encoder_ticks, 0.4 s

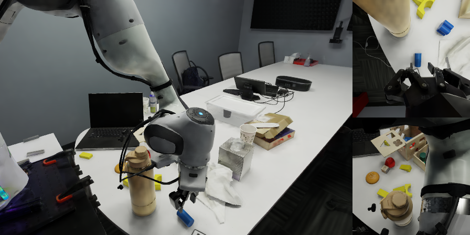R joints -30 43 -7 -117 24 155 32, 438 -325 86, 0 12 -99, 100 0 0, 54. Camera 124 -655 630, 57 69 -44, 76 -64 -1
1710,2542,1968,720,2316,3809,2414,54

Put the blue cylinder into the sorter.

1704,2623,1982,778,2335,3833,2414,54
